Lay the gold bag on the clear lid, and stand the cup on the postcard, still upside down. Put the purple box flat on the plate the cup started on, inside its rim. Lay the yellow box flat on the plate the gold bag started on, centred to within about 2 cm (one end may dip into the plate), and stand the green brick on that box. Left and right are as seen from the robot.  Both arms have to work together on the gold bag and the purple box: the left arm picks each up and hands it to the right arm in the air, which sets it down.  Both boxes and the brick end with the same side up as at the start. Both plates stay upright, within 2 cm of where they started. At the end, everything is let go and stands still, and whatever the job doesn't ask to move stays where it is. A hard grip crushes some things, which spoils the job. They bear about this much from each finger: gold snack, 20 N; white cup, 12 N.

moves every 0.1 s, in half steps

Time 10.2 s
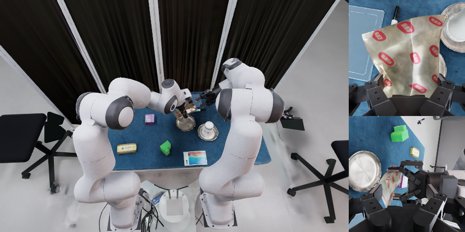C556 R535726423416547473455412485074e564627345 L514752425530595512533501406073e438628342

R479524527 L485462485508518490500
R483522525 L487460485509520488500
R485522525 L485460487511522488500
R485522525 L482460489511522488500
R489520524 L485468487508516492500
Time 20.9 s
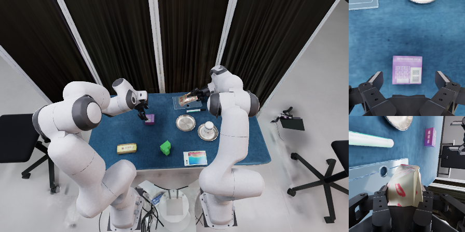C556 R525762464413548491452412494044e564662372 L452755423534594502508500400085e412624332

R489504514496500506500 L480544507502508498500
R489500512496500506500 L486540507502508498500
R488496509496500506500 L492536506502508498500
R490496510496500506500 L494532506502506498500
R490496508496500506500 L494532506502506498500
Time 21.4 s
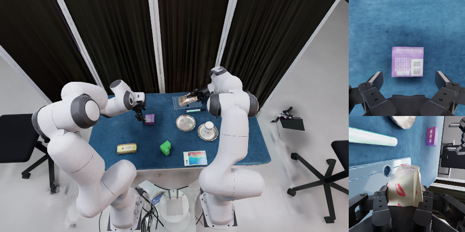C556 R525764464413548491453412494044e564664373 L448759423534594501507499400085e409626334

R490496508496500506500 L492532506502506498500
R490498506496500506500 L492532506502506498500
R490496506496500506500 L496530506502506498500
R490496506496500506500 L500526506504506498500
R490496506496500506500 L504524506504506498500
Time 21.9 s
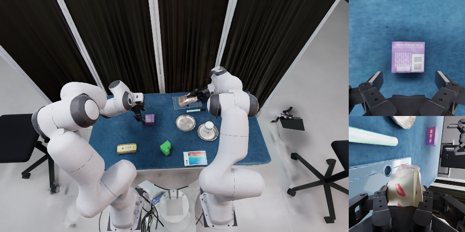C556 R525765464412547491453412494044e564665373 L445761424534594501507498400085e408627335

R490496506496500506500 L506522504504506498500
R490496506 L506520504504506498500
R492496504 L506520504504506498500
R496496504 L506518504
R498496502 L504514504
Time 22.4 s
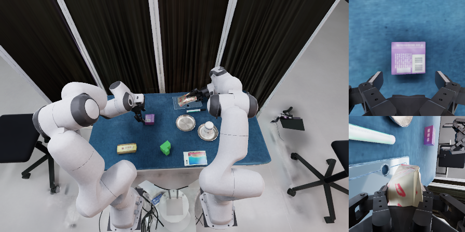C556 R524765465411545490455411496044e565667374 L446762424534594501505500400085e408628336

R500496500 L502508502
hold
hold
L498496502
L498496500
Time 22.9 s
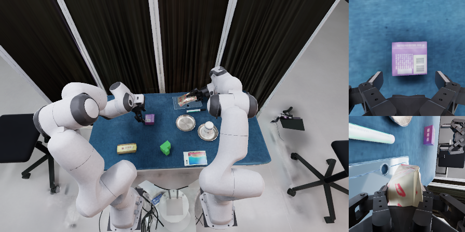C556 R524764465411545490455411496044e565667374 L446764424535594502504500400085e407629337

hold
L500498496
L500498496
L500498496
L500498496
L500498496
L500498496
L500498496
L500498496
L498498496
L498498496
L498498496
L498498496
R500500498 L506514498
R500502498 L512532501
R500504498500500500519 L520554503
R500504498500500500519 L526572505
R500504498500500500516 L526568505
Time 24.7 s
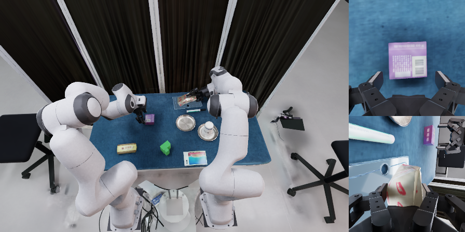C556 R524764465411545491455411496060e565667374 L448768424533594501502500400085e408630339

R500504498500500500507 L522558505
R506502498 L512540507
R512502501 L506526510
R528498501 L501518512
R542494504 L501514512
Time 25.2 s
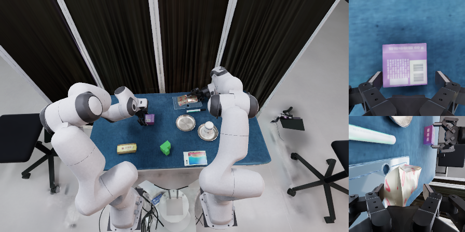C556 R525764465411545491455411496063e566667374 L450772423534594500502499400085e407633343

R560486507 L503514512
R574476509 L503514512
R582462510 L504514510500498498460
R584450510502494494500 L506512508500498498460
R566456507500494494500 L504508508500498498463
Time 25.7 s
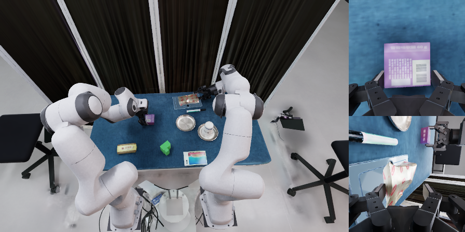C556 R538758466410543493458410496063e571666373 L450774424534594501504500400068e407634344

R550444502500494492500 L504502508500500498472
R536434498498492490500 L502500504500500500481
R526442493497492488500 L502502500500500500486
R521446475499488480513 L500500500500500500486
R518452455499486472513 L500500498500500500486
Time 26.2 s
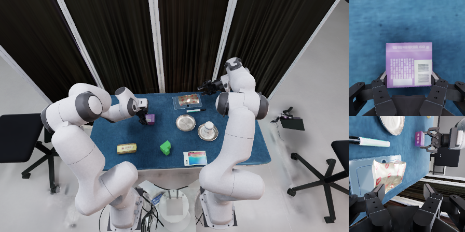C556 R544746466412546491455411493070e572660370 L450774425534594502504500400059e407635344

R517468427500482460511 L500486496
R512480404502478452500 L500472494
R511492400504478448500 L513446485498504500490
R509500402508478448500 L525420475498506500490
R510506418508482456500 L525412471498506500490
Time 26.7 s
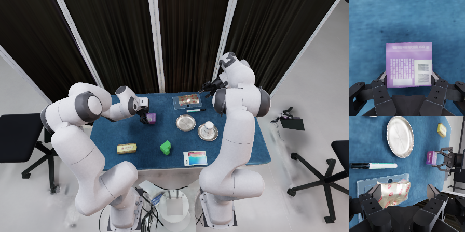C556 R546741452427565481436424487076e566645362 L453770425535594501503501400059e407633343

R514510423510484460500 L532408457498508502490
R517514429510484462500 L537412442498510504490
R521518429510484460500 L545416428498514504490
R519516429510482460500 L552424420498516504490
R517514431510482460500 L552430416498518504490
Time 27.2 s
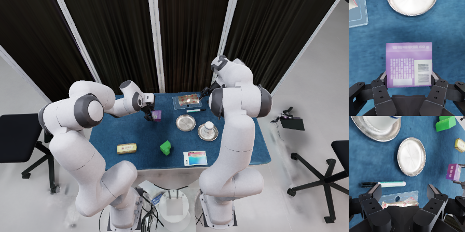C556 R547742440443579476424439478076e559634353 L465757421537593500497501400059e413626335

R517510431510482460500 L550434416498518506490
R516508451509486470500 L527452431498514506490
R516506453509488470500 L527458431498514506490
R520508453510488466500 L529460429500514506490
R523510447510486462500 L542458424498516506490
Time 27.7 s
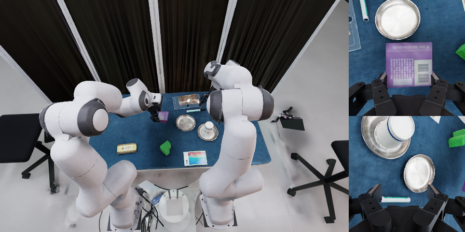C556 R548744429459588474418453469076e556626344 L477748413537593497489501401059e421620327

R516506459507490470500 L527468435500512506490
R514506455509488468500 L529472433500514508490
R516508453510488464500 L531474431500514508490
R520512451510486462500 L533478431500514508490
R517516443512484461500 L527482437500512508490
